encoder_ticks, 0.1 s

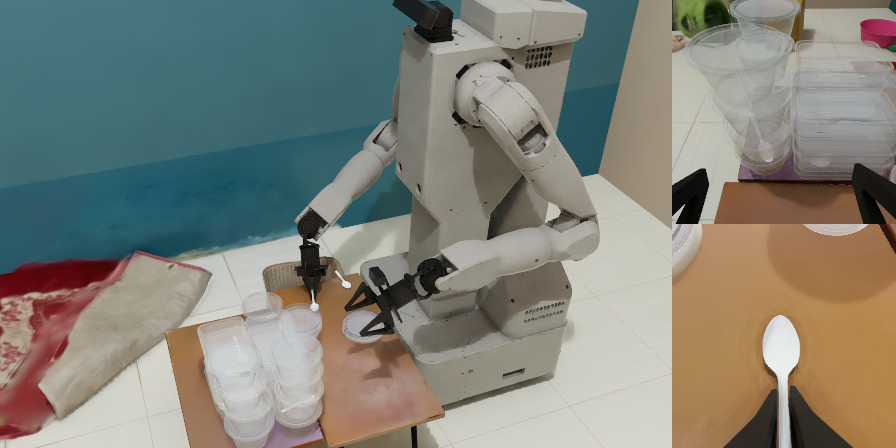R joints 6 -31 31 91 9 -12 46, 390 -78 13, 16 69 -71, 97 -23 0, 8. L joints -37 7 12 -128 10 24 4, 406 319 263, 93 3 -37, 2 -100 -1, 89. Camera 881 1503 1408, -28 -78 -56, -94 34 0
2114,1690,2400,3085,2145,1911,2569,8,1629,2122,2179,591,2158,2318,2099,89

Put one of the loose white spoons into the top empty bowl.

2121,1674,2390,3135,2137,1875,2578,1,1629,2122,2179,591,2158,2318,2099,89
